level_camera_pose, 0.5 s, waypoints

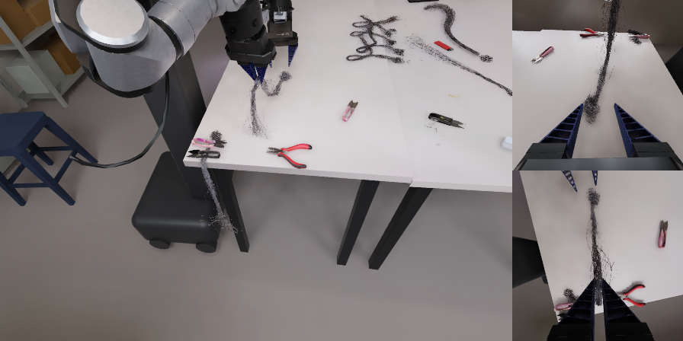R -32 402 658, 13 94 32, 93 0 -36, 14. L 35 506 912, -6 53 -85, -100 -1 7, 61. Camera 552, -8 76 64, 100 10 0
R492601415513594532593500464014 L509627478494553415400499507061

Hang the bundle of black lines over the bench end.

R491601410513594531593500464007 L510628476493553415400499507062
